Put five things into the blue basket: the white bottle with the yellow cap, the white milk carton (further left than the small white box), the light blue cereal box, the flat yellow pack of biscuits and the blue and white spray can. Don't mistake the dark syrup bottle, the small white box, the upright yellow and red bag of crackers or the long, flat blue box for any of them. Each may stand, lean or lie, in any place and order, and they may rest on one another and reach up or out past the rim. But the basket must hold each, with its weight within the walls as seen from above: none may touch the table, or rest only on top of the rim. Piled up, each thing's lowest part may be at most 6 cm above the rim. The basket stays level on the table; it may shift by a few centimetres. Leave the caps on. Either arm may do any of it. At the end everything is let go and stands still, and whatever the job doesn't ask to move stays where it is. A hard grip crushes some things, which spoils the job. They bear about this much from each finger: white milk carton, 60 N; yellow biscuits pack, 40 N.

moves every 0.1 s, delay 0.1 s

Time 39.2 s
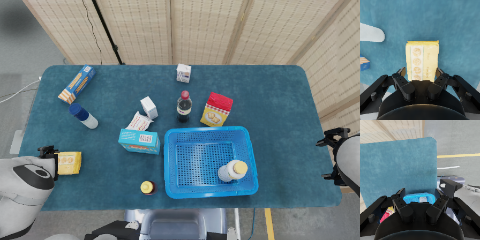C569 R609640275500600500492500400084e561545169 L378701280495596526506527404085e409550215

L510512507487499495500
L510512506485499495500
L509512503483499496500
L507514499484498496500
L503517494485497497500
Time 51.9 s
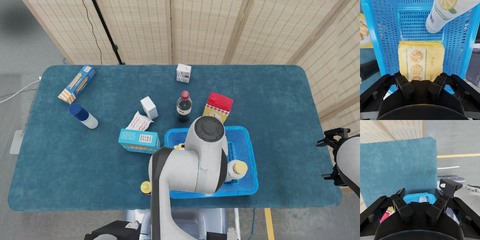C569 R609640274500600500492500400084e561545169 L516687284496600498503498400078e494571181

L515532510502499495490
L514519511503500496490
L513515512503501497490
L514512514504501497490
L514512514504501498490
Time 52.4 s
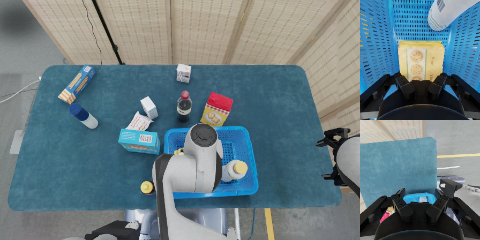C569 R609640274500600500492500400084e561545169 L517700283498600496506496400078e498574188

L513511514504501498490e506505512
L513506514505502498490e504503509
L513503514505502498490
L514500513504502497490
L514500513504501497490
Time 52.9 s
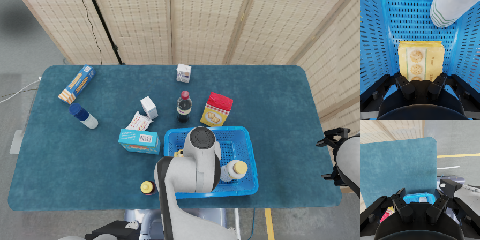C569 R609640274500600500492500400084e561545169 L517707283498600496506497400078e501577191

L514500513504501498490
L514501514505501498490
L514500514505502498490
L514498514505502498490
L513498513504502498490
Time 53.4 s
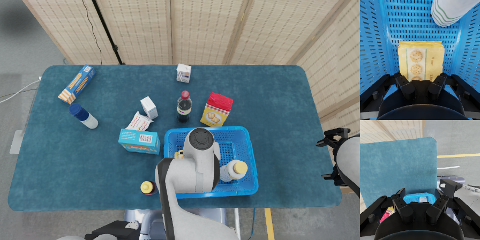C569 R609640274500600500492500400084e561545169 L517710284499600497506497400078e501578192

L513497512504501499490
L513497512504501499490
L513497512504501499490
L513497512504501499490
L511497510503501499490
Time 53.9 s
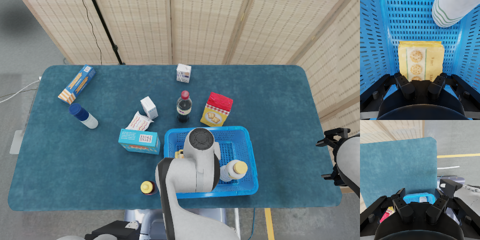C569 R609640274500600500492500400084e561545169 L517710284499600497505497400078e502578192

L508497507
L504496504
L502496502
L500496501
L499497500
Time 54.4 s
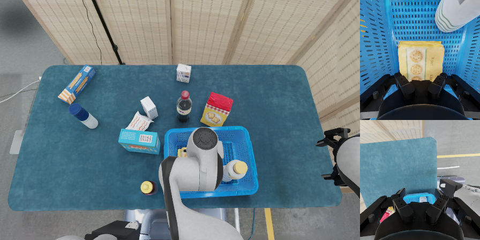C569 R609640274500600500492500400084e561545169 L520710287499600500504500400077e503579193

L499497499
L500497499
L500497498
L500497498
L500498498
L500498497
L501498496
L501498496
L500499496
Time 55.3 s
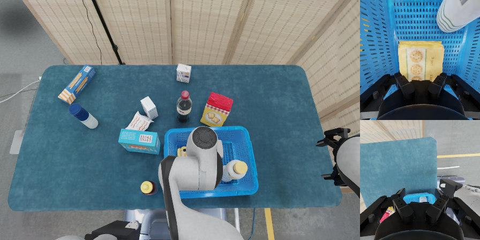C569 R609640274500600500492500400084e561545169 L520709288500600500504500400077e502579193

L500499497
L499500497
L498500497
L498500498
hold
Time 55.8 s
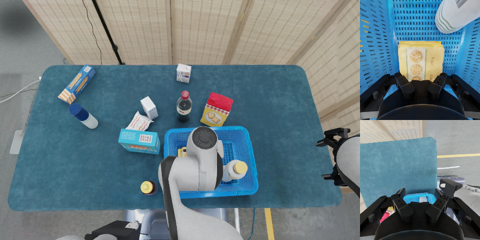C569 R609640274500600500492500400084e561545169 L521709287500600500504500400077e502578193

hold
hold
hold
L500500500500500500514
L500500500500500500508
L500500500500500500508
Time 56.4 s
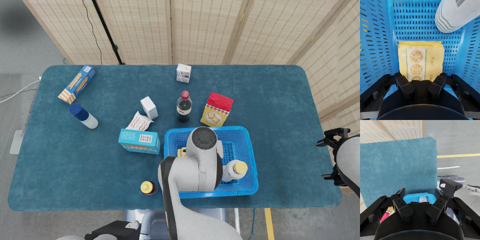C569 R609640274500600500492500400084e561545169 L520709287500600500505500400080e502578193

hold
hold
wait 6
L500490500
L500479500
L500464499
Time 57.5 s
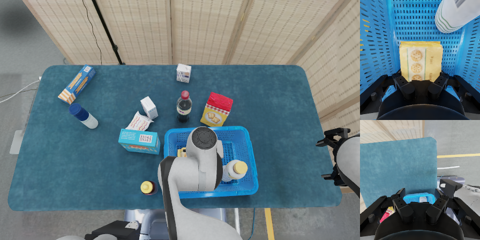C569 R609640274500600500492500400084e561545169 L520708287500600500505500400085e501577192

L500452499
L498442498499501499500
L495436498499503499500e460458492
L483435500498504499500e454456494
L473436501498505499500
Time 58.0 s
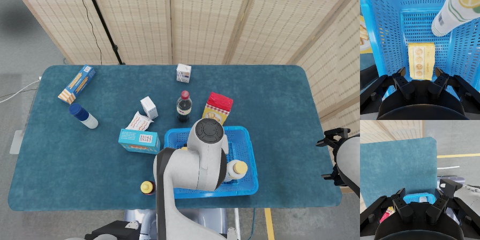C569 R609640274500600500492500400084e561545169 L520692288499600502503502400085e495571187

L458445504497505498500
L448453507498505498500
L447468508498506498500
L450479508498506499500e474482503
L455486508499507499500
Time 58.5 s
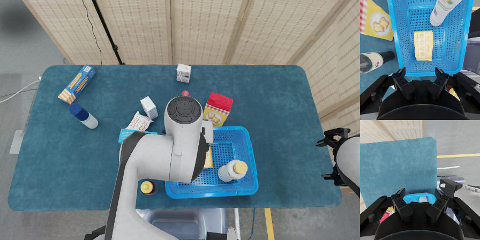C569 R609640274500600500492500400084e561545169 L502670292499600501499501400085e480558185

L471491506499506499500
L472492507500506499500
L468491509500506500500
L461490512501506500500
L470491511501505500500
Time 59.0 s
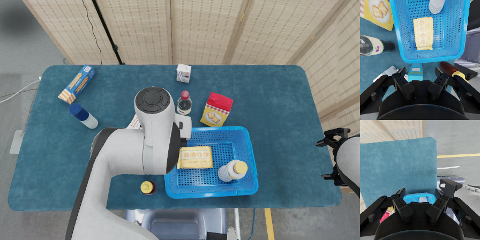C569 R609640274500600500492500400084e561545169 L488667294500600499495499400085e475555187

L469492511501505500500
L471492511501505500500
L469492513501505500500
L471492513501505500500
L477493513501504500500
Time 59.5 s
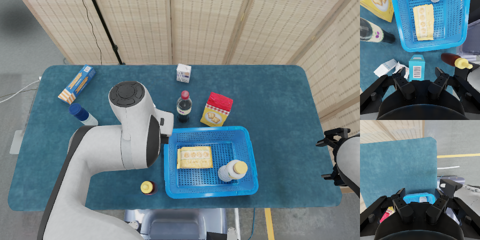C569 R609640274500600500492500400084e561545169 L476665296500600499492499400085e473553188

L481493512501504500500
L484493511501504500500
L485493511502504501500
L486494511502504501500
L486494510502503501500
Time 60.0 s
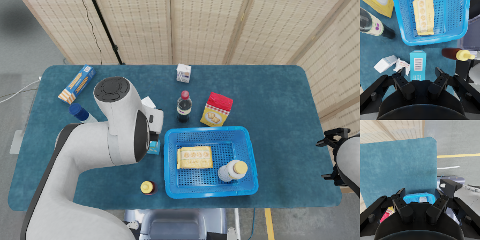C569 R609640274500600500492500400084e561545169 L470665298501600499491499400085e472552190

L487494511502503501500
L486494511502503500500
L488494511502503500500
L491494510502503500500
L493494510502503501500
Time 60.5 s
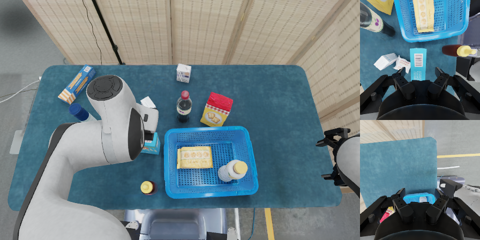C569 R609640274500600500492500400084e561545169 L466664298501600499490499400085e471552190

L495494509502503501500
L496494509502503501500
L496494509502503501500
L496494509502503501500
L497494509
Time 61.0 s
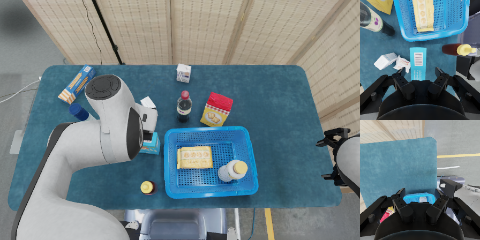C569 R609640274500600500492500400084e561545169 L466664298501600499489499401085e471552191

L498495508
L499496506
L500498504
hold
hold
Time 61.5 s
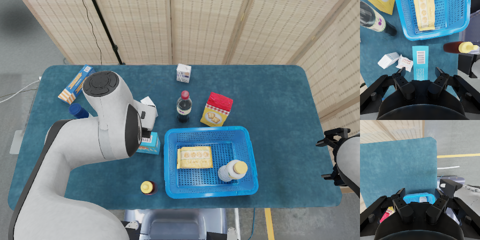C569 R609640274500600500492500400084e561545169 L465663300500600500487500401085e471552191

hold
hold
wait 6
L499511499
L498521499500498500500
L498535498
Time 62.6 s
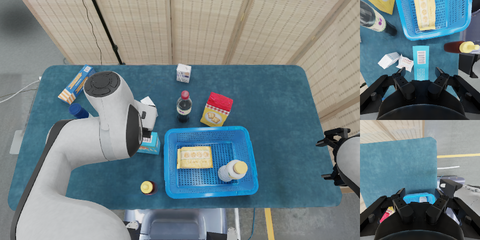C569 R609640274500600500492500400084e561545169 L465664301499600501487501401085e471552192

L499546497
L502536496499498498500
L504534497498498497500
L504532498499498497500
L504529499499498497500
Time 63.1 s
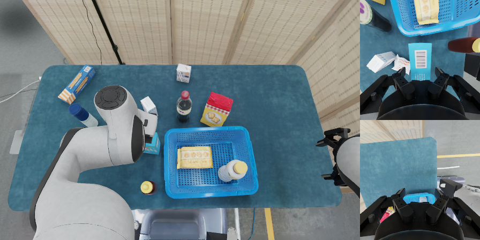C569 R609640274500600500492500400084e561545169 L463676301498600501487501401085e470551200

L504526498499498497500
L504516498499498497460
L504509499499498497460
L504504499500498498460
L504502498500498498460
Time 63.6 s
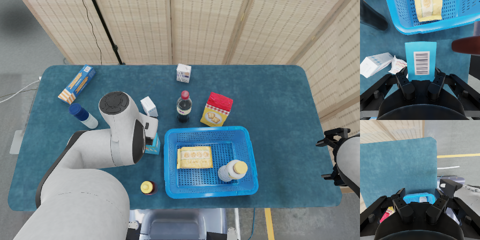C569 R609640274500600500492500400084e561545169 L463684301499600500487500401068e466550207

L503501498500498499460
L503502497499498499460
L503502497499498499460
L503502497499498499460
L503502497499498499460
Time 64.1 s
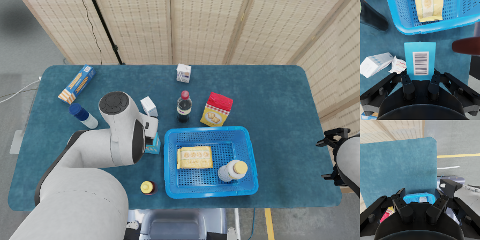C569 R609640274500600500492500400084e561545169 L464684301499600501487501401052e466550207

L503502497
L503502497
L503502497
L503502497
L503494497
L503485497
L503470497
L502458497
L502450499
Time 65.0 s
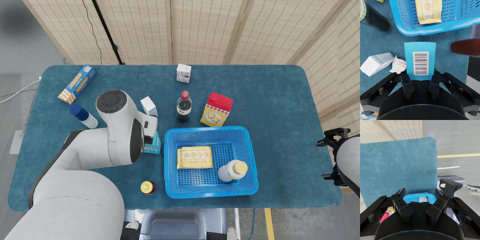C569 R609640274500600500492500400084e561545169 L464680300501600500489500401052e465550204

L502444501
L503455501
L503468500
L503481498
L503488496
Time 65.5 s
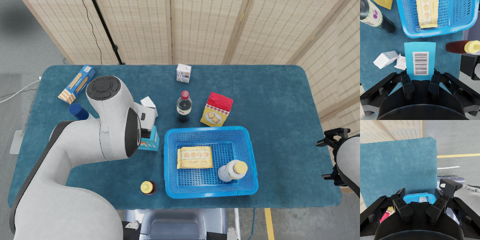C569 R609640274500600500492500400084e561545169 L463668301499600500490500401052e468550196

L504490496
L504491498
L503493500
L502495500
hold
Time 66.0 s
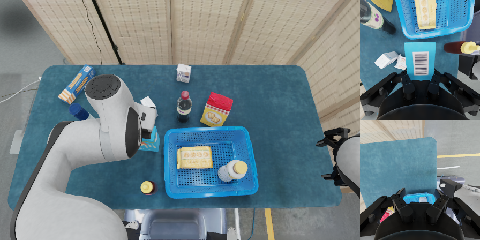C569 R609640274500600500492500400084e561545169 L464665300500600500489500401052e470551193

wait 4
L500502500
L500502500
L500502500
L500502500
L500502500
L500502500
hold
hold
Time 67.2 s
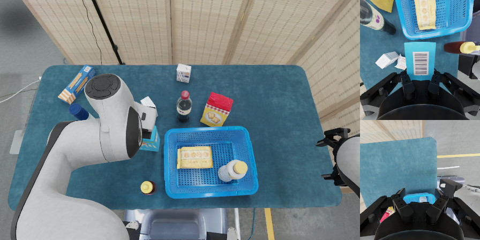C569 R609640274500600500492500400084e561545169 L464665300500600500489500401052e471552192

hold
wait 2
L498500501
L499486501
L499473501501499500490
L504450498501498500490
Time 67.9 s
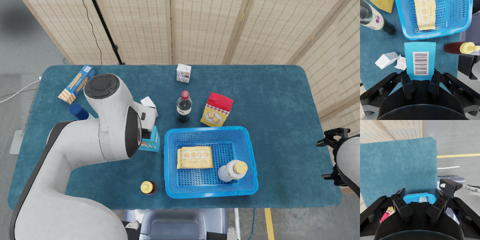C569 R609640274500600500492500400084e561545169 L464665300501600499489499401052e470552192

L510432495501497501490
L525427486501497502490
L537429477502496504490
L545449470502495504490
L547468467502494504490
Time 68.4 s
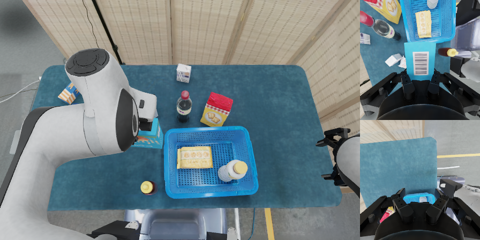C569 R609640274500600500492500400084e561545169 L468646299503600498492499400052e472554184

L545483467501494503490
L530491475501495502490
L528499477501495502490e513519474
L530505476501495502490e513519475
L535509473500495502490
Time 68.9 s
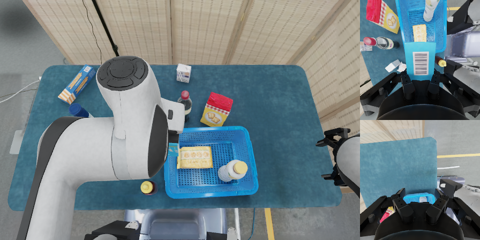C569 R609640274500600500492500400084e561545169 L484638290502600500494500400052e476559171

L529508476501495502490
L529510475501495502490
L530511475501495502490
L534514472501495502490
L527511477501496502490
